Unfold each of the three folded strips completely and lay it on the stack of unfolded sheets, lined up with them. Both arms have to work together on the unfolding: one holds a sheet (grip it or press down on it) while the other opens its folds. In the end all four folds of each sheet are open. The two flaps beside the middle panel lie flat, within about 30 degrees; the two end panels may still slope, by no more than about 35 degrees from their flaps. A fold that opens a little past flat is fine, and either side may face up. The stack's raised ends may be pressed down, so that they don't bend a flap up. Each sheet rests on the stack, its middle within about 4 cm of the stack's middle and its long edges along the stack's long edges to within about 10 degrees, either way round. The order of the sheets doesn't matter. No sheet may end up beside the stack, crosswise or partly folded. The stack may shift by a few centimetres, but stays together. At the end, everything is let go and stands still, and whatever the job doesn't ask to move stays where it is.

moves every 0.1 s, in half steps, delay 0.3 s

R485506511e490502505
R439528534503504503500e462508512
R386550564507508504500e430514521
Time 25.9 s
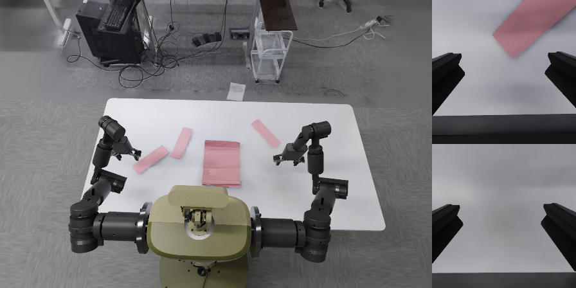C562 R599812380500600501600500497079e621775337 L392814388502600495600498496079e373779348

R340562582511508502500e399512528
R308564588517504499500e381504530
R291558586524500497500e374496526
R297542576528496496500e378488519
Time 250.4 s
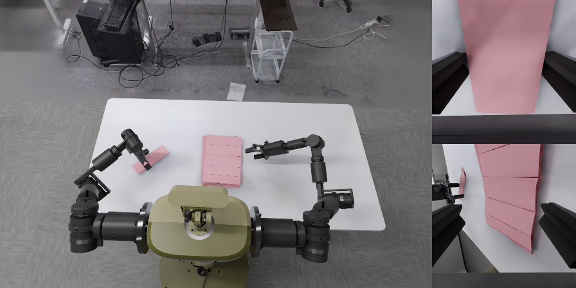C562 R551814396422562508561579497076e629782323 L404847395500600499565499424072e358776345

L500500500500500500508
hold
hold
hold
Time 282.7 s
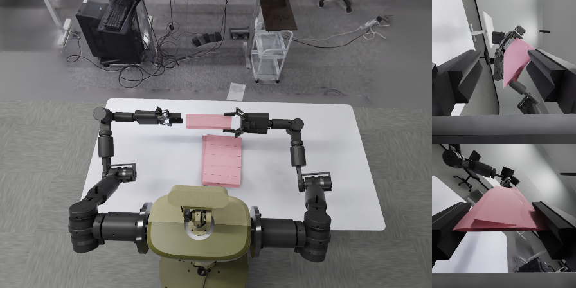C562 R513752408400500504502429570062e607777341 L466754416600500497500403475047e387776353

L500480506540500498500e513488509
L500486503530500500500e510490507
L501492501518500500500e506494505
L501498501508500500500e501498501
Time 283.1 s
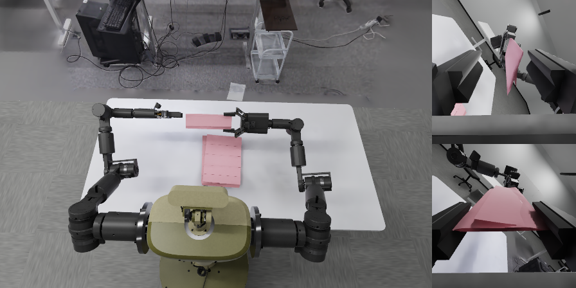C562 R513752408400500504502429570062e607777341 L466750417600500497498418443047e389773355

hold
hold
hold
hold
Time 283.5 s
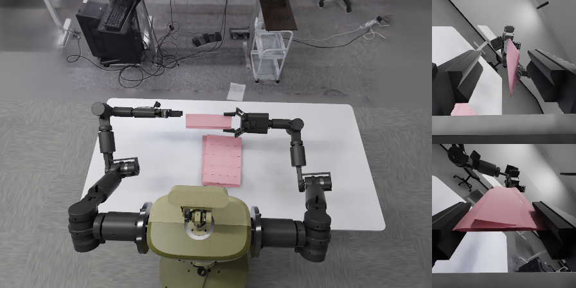C562 R513752408400500504502429570062e607777341 L466749418600500497498423436047e391773355

L501504490506494497460
L500510479511488491460
L501516474512486489461
L502510486508492494481
L502508486508492494500
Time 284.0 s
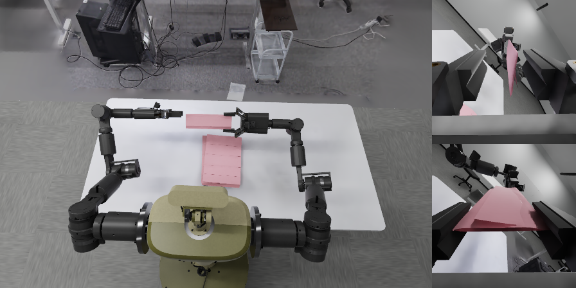C562 R513752408400500504502429570062e607777341 L466750415600497500498426433019e392777352

L502510480511488491500
L501516474512488489500e511550440
L502508486508492494500e494532462
L501508484508492494500
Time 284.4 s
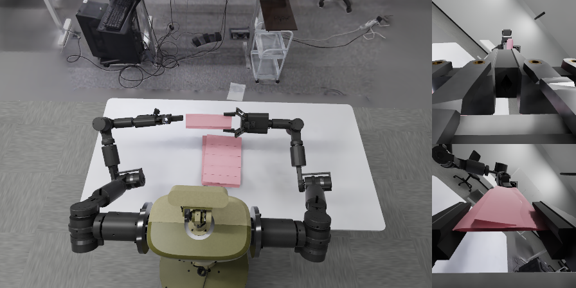C562 R513752408400500504502429570062e607777341 L467752411599491508499431427000e396786343

L502510480511488491500
L503512479511488491500
L501508484508492494500e496526459
L499508486505492494500e488524460
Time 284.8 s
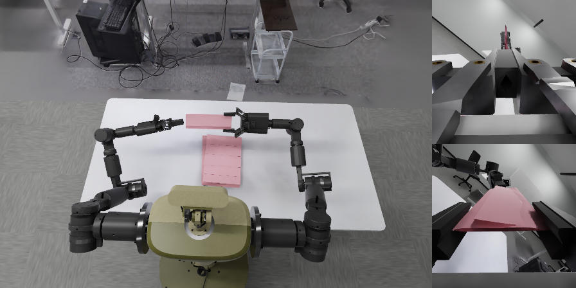C562 R513752408400500504502429570062e607777341 L467754407598484514501437422000e398793334

L501510484508492494500
L502510486508492494500
L501506487505492494500
L501506487505494494500e487516464
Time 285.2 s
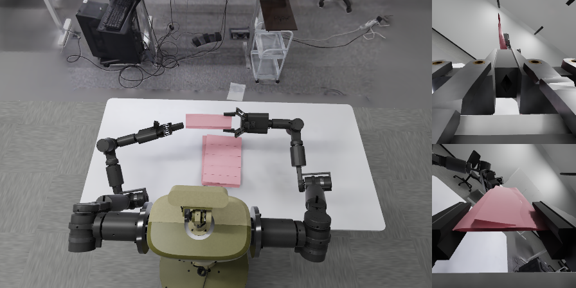C562 R513752408400500504502429570062e607777341 L467756404596479519504443418000e399798325

L501504490504496496500e474514472
L504504496
L508500500
L510498501
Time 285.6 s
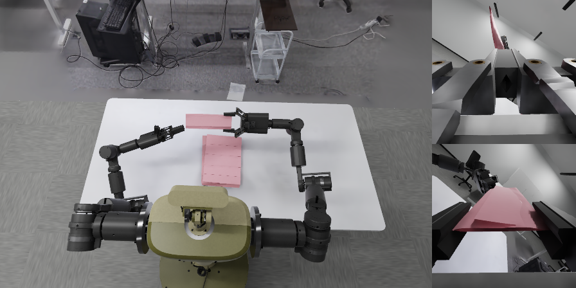C562 R513752408400500504502429570062e607777341 L468757402594474523505446416000e400801319

L507500501e476504497
L504500501e469504496
L504502501
L507500501
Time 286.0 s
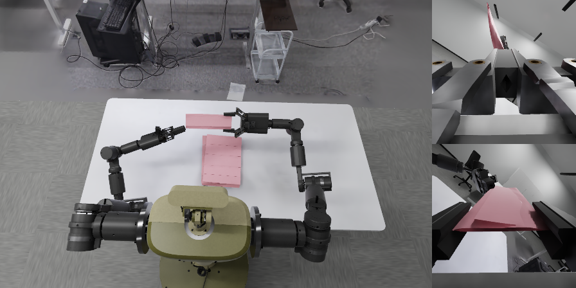C562 R513752408400500504502429570062e607777341 L469756402594474523505446416000e399802317

L506498500
L506498500e483502498
L504498501484502499500e476502494
L503500500469504496500
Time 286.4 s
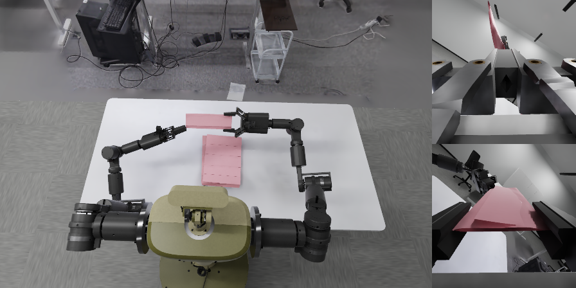C562 R513751408400500504503429570062e607777341 L470756403594474523506446416000e395802317

L501500501464506495500
L501500501461506495500
L501498501463504496500
L501498501464504495500
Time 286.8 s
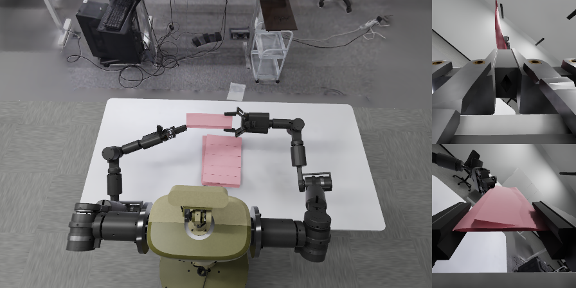C562 R514751409400500504503429570062e607777341 L471756403594476526502430428000e393803316

L501498501463504493500e482500500
L501500501463504493500e482500500
L501500501464504495500
L501500501464504495500
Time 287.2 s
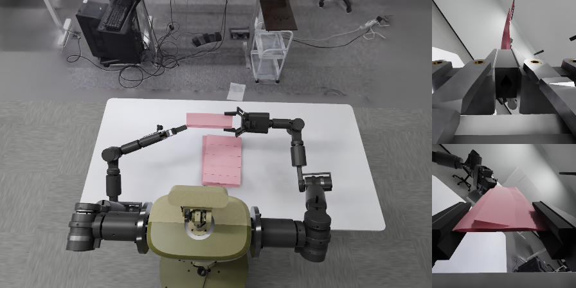C562 R514751409400500505503429570062e607777341 L471756404594480529497413451000e391803316

L503500503463504493500
L503500503463504493500
L501500501464504495500
L501500501464504495500
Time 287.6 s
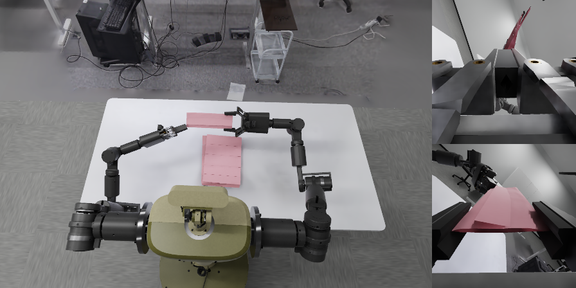C562 R514751409400500505503429570062e607777341 L471756405594485532491403478000e389803316

L501500501463502493500
L501500501463502493500e557496514
L503498500480500498500e550496510
L504494498e509498505
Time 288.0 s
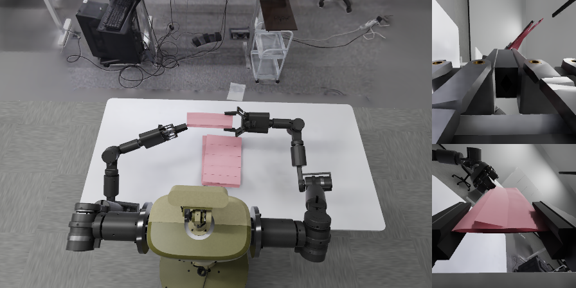C562 R514751409400500505503429570062e607777341 L471756405594489533486401507000e390802317

Le484500499
Le483502498
Le483502498
L501498499500500500540
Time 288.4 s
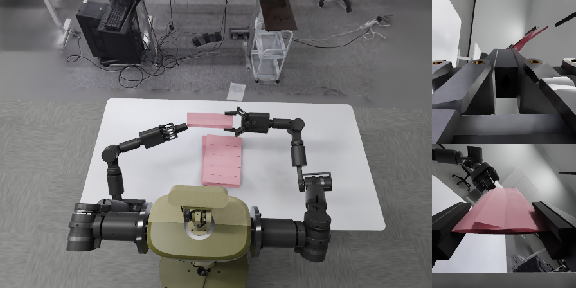C562 R514751410400500505504429570062e607777341 L471756405594491532485402516000e398802318

L501500499500500500540
L501500499500500500540
L501500499500500500525e492500500
L500500500500500500511e487502499
L500500500500500500505
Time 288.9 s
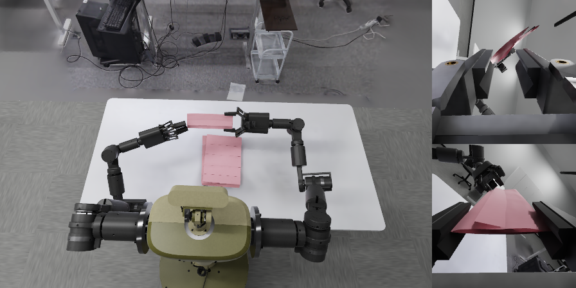C562 R514752409400501504503428570062e607777341 L472756405594490532485402515038e398802319

hold
hold
hold
hold
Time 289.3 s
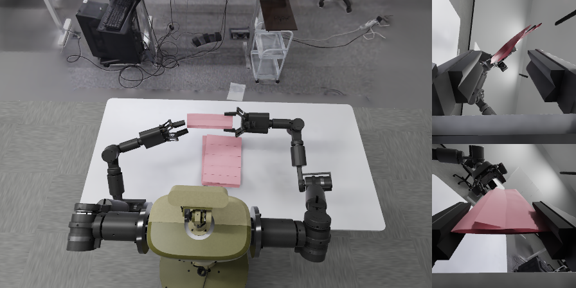C562 R514752409400501504503429570062e607777341 L472756405594490532485402515047e396802319

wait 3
L475502501e480500501
L425502502499498501500e449498503
L415500502e445498501
L456498501e472498501
L490500499
hold
hold
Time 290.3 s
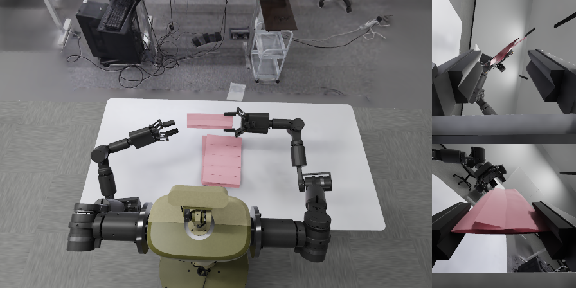C562 R514752409400501504503429570062e607777341 L459756405594491533485402515047e390801319

hold
L501500501e501500501
L505502507506502503500e501496511
L506504514515504508500e500490524
L508506521520506510500e500484535
L511504523523508513500e500478545
L513502525526510513500e500472551
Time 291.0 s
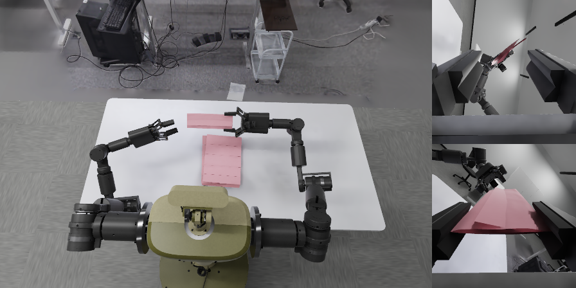C562 R514752409400501504503429570062e607777341 L460756407595492531488401511047e389800322

L513500528532512513500e500468557
L514496526535514512500e499462561
L511490523536514511500e499458561
L511486521537516509500e497454560
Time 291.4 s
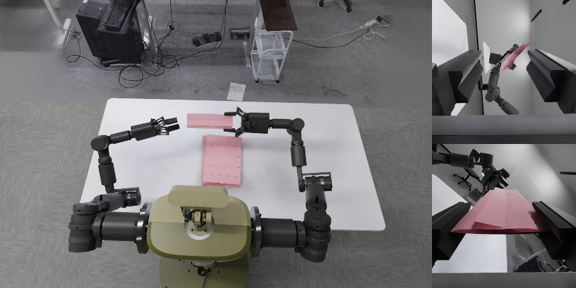C562 R514752409400501504503429570062e607777341 L462758412597495523498401490047e389794332

L509482517537516509500e499450558
L508478512536516508500e500450554
L508476510536514505500e498452547
L505476507533514503500e498454541
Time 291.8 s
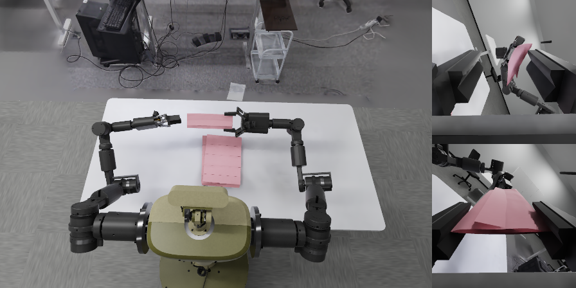C562 R514752409400501504503429570062e607777341 L465756416599499510503407462047e389785344

L503478503527512503500e498458536
L503478500523510502500e499464528
L501484501518508500500e500472521
L500490500508504500500e499482513
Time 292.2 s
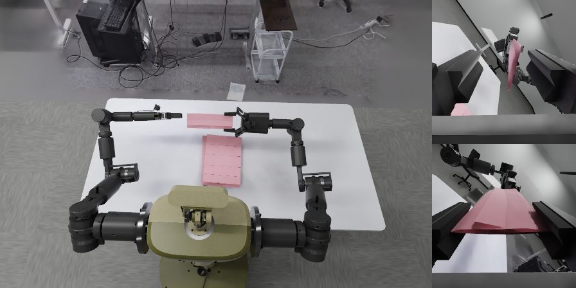C562 R514752409400501504503429570062e607777341 L466751417600500500500419441047e389777352

L500494500e499494504
hold
hold
hold
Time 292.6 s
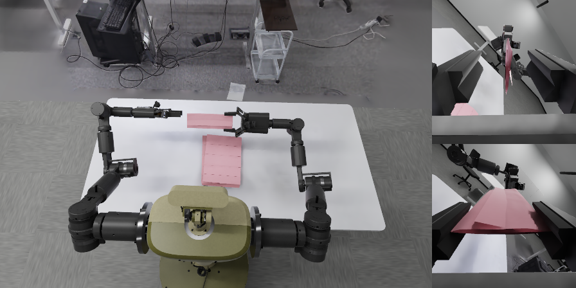C562 R514752409400501504503429570062e607777341 L466749417600500497498424435047e389773355

hold
L502508491507494495460
L503512481511488491460
L504518477511488488462
L504518477512488489481
L506516476512486489500
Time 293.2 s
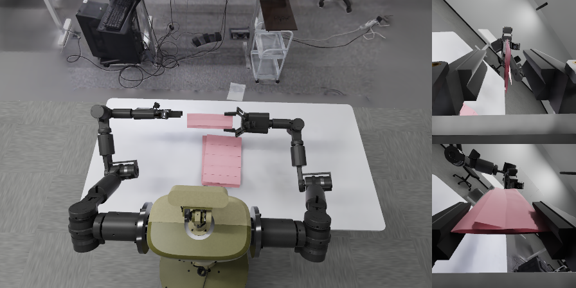C562 R514752409400501504503429570062e607777341 L466750415600497501498427431019e391778351

L506516478511486488500
L506518478511486488500
L503516479511486488500e510542439
L505514480509488490500e501538442
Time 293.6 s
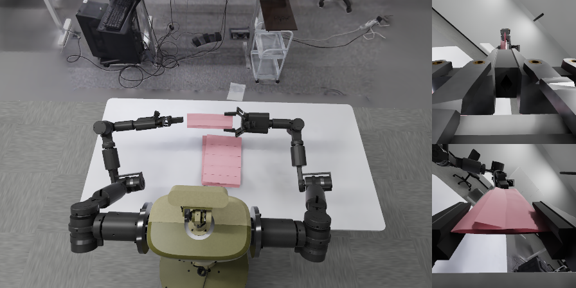C562 R514752409400501504503429570062e607777341 L467753410599488510499434425000e396789339

L503510484507492493500
L502508489505492494500
L502508486507492493500
L502510486507492493500e494520459
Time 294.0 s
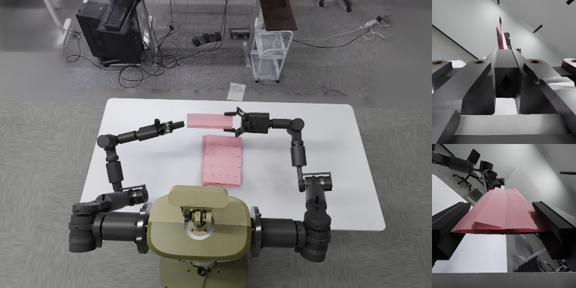C562 R514752409400501504503429570062e607777341 L468756407597481517502439420000e399797328

L502510489505492494500e484520461
L502510489507494495500
L502506491504496496500
L506502497
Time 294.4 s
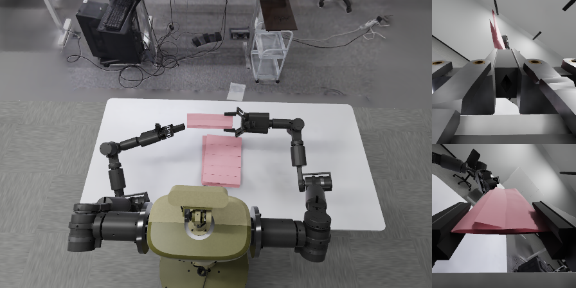C562 R514752409400501504503429570062e607777341 L468757404594475522504443418000e401800321

L508498500e476504494
L510498501e469504496
L506502500
L506500500
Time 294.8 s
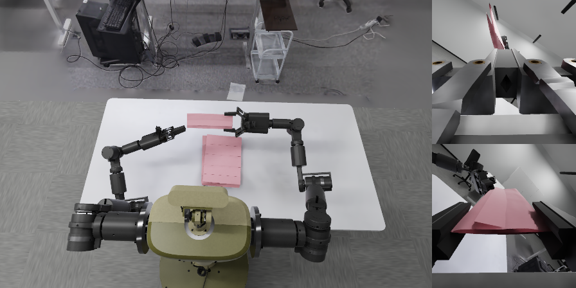C562 R514752409400501504503429570062e607777341 L470758403593472523504445417000e400802318

L506498500
L506498500e480502501
L507498501e476502500
L504500501
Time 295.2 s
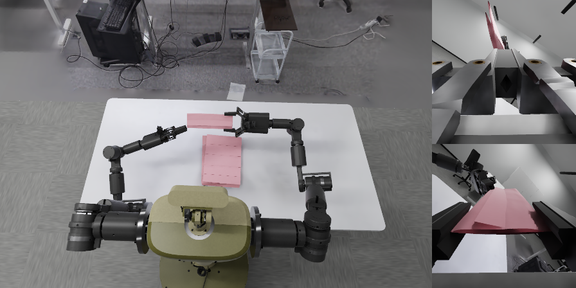C562 R514752409400501504503429570062e607777341 L471758403593472523504445417000e397802317

L503500500484504499500
L503498500469506496500
L503498503464506495500
L503500503463506496500e477502496
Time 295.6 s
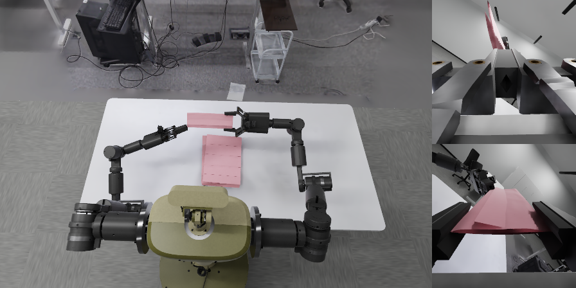C562 R514752409400500505503428570062e607777341 L471757404593473524503440420000e394802317

L501500501463506496500e474502496
L501500501463504496500
L501500501464504495500
L501500501464504495500
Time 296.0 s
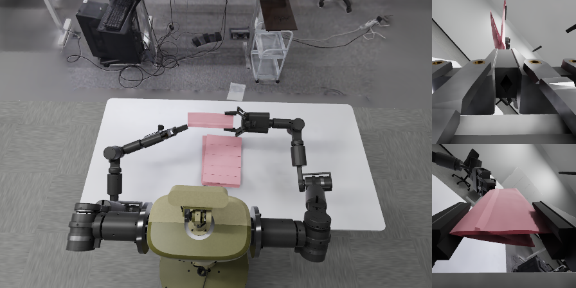C562 R514751409400500505503429570062e607777341 L472757404594477527497420440000e391803316

L503500503463504493500
L503500503463504493500
L501500501464506495500
L501500501464504495500
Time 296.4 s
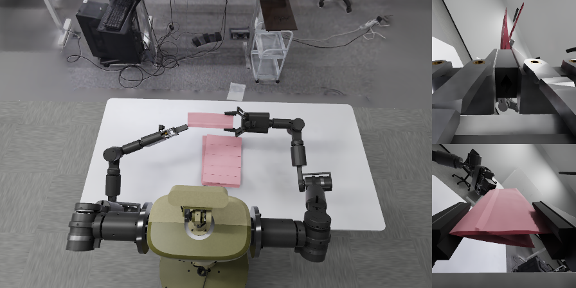C562 R514751409400500505503429570062e607777341 L472757405593481530492407465000e389803316

L501500501464504495500
L503500503464504495500
L503500503464504495500
L501500501464502495500
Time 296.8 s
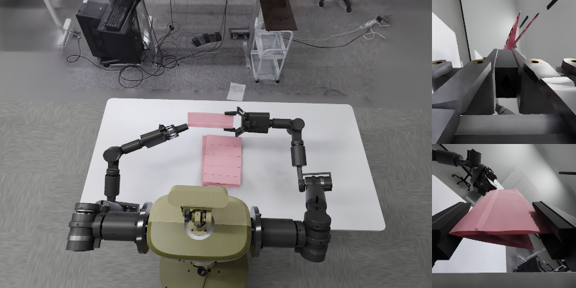C562 R514751410400500505503429570062e607777341 L472757406594485532487401494000e388803316

L501500501479500497500
hold
hold
hold
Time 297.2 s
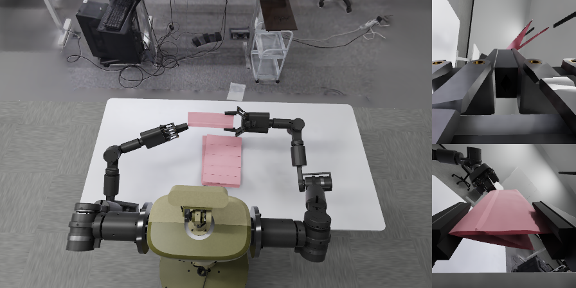C562 R514751410400500505504428570062e607777341 L472757406594490534484403517000e387802317

L489500498511506502500
L477500498522510506500
L476498500522510506500
L489494512522510506500
L500492521524510506500
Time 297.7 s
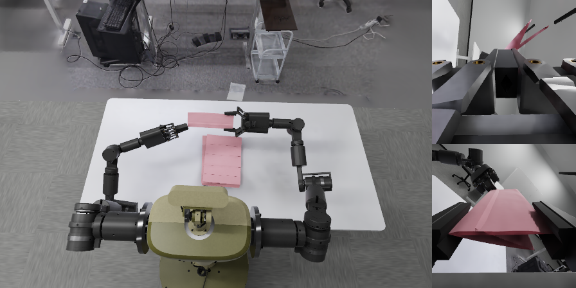C562 R514752409400500505503428570062e607777341 L470757406595489529486401509000e385801320

L501490520520508505500
L501490520520508505500
L503490524526510507500
L503488521522510506500
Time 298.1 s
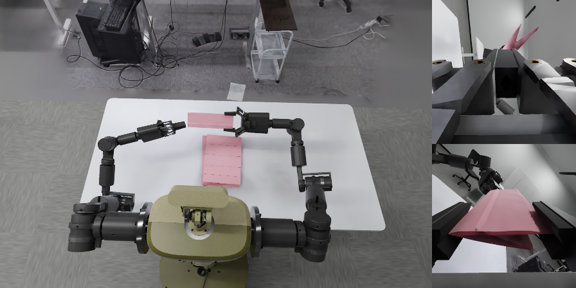C562 R514752409400500505503429570062e607777341 L469756409597489521490401494000e382796329

L503488521522510506500
L504490522524510506500
L501490520520508505500
L501490520522508506500
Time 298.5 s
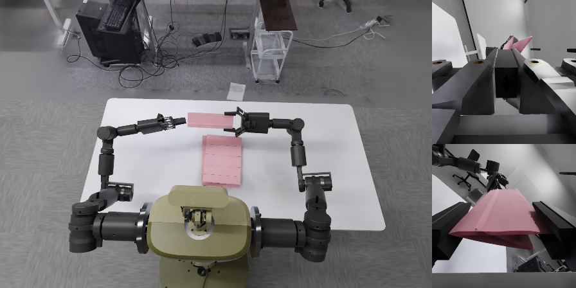C562 R514752409400500505503429570062e607777341 L470755413599491512494403477000e381789338

L503490524525510509500
L501490520519510506500
L501488520520510505500
L503490524526510507500
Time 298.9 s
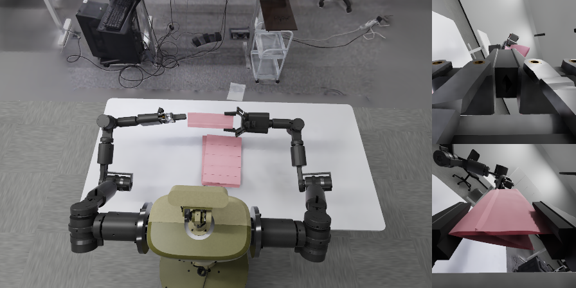C562 R514752409400500505503429570062e607777341 L470753418600494504496408461000e381780348

L504488520522508506500
L515492508509504502500
L524498500
L528500499
